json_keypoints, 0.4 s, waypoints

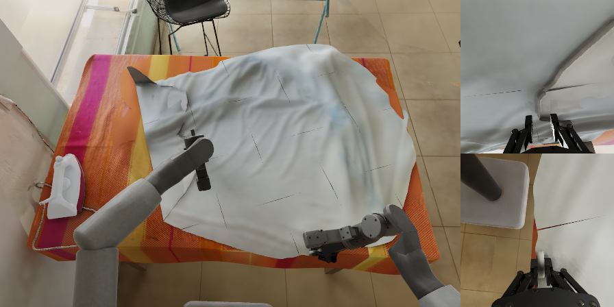R 324 -288 14, -7 46 -88, 99 16 0, 9. L 670 95 36, 48 12 -87, -25 97 0, 25. Camera 130 -58 1013, 47 3 -88, 2 -100 -3
{"right": {"points": [332.9, -343.2, 120.1, 309.8, -290.3, 13.9, 338.8, -285.6, 14.0]}, "left": {"points": [612.4, 80.2, 140.1, 664.3, 117.1, 35.9, 675.6, 73.2, 35.9]}}

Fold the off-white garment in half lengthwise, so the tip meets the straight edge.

{"right": {"points": [333.1, -343.1, 120.3, 314.5, -289.5, 14.1, 334.3, -286.3, 14.1]}, "left": {"points": [611.9, 79.6, 130.3, 663.5, 116.5, 26.0, 674.9, 72.7, 25.9]}}
